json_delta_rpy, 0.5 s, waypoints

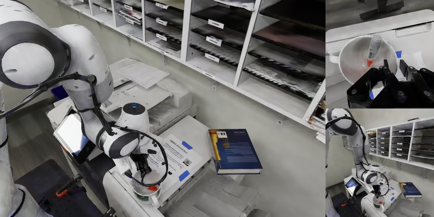R 396 -72 59, 0 0 -100, 29 96 0, 33. Camera 46 -489 864, 57 49 -65, 65 -76 0

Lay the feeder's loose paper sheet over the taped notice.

{"arm": {"position": {"x": 3.8, "y": 1.3, "z": 76.6}, "rotation": {"roll": 0.0, "pitch": -0.4, "yaw": 0.6}}}
